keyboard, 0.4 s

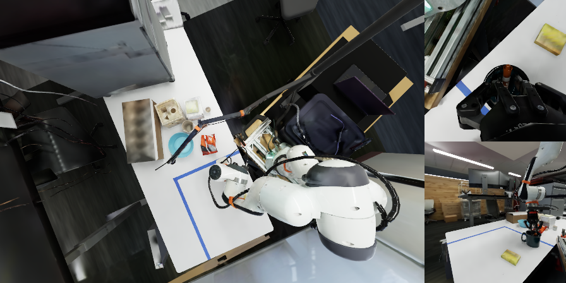R 152 982 -173, 41 90 -16, -37 0 -93, 33. Camera 1081, 0 100 4, 100 0 0

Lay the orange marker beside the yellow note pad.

> d2 f6 x7
